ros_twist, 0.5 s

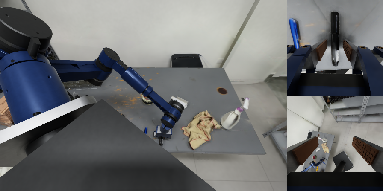R 254 -503 769, 59 2 -81, -51 -76 -39, 75. L 330 177 21, 16 11 -98, 56 -83 0, 40. Base. Head 40 51. Camera 6 39 871, 47 41 -78, 65 -76 -1

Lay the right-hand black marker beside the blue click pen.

right_twist: {linear: {x: 0.000, y: 0.000, z: 0.000}, angular: {x: 0.00, y: 0.00, z: 0.00}}
right_gripper: {position: 0.075}
left_twist: {linear: {x: 0.000, y: 0.000, z: -0.006}, angular: {x: 0.00, y: 0.00, z: 0.00}}
left_gripper: {position: 0.000}
cmd_vel: {linear: {x: 0.000, y: 0.000}, angular: {z: 0.000}}
head: {pan: 0.00, tilt: 0.00}
